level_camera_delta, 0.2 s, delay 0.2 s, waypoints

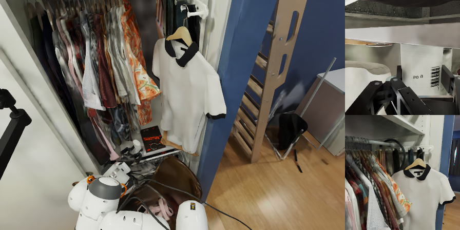R -226 1066 720, 48 12 87, -87 -1 48, 57. Camera 1111, 0 72 69, 100 0 0

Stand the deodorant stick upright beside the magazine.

R490502501501496502460
